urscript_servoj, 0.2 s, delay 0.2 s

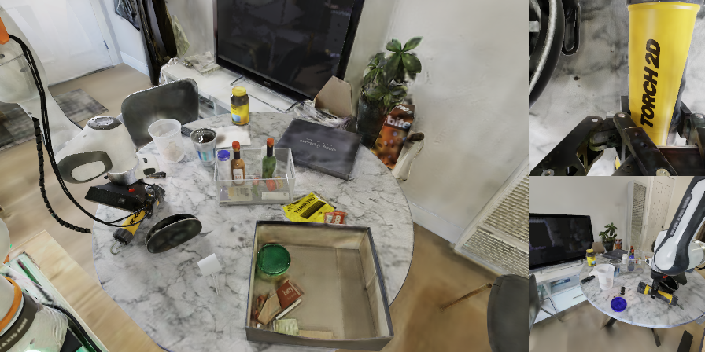R joints 43 28 -10 -147 50 174 -36, 361 160 20, -2 1 -100, -34 94 1, 42. Camera 125 -480 752, 58 41 -70, 59 -81 1
servoj([0.7555, 0.4908, -0.1781, -2.5652, 0.8754, 3.0359, -0.6243])
rq_move(133)

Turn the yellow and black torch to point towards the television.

servoj([0.7408, 0.4946, -0.1659, -2.5641, 0.8843, 3.0637, -0.6373])
rq_move(39)
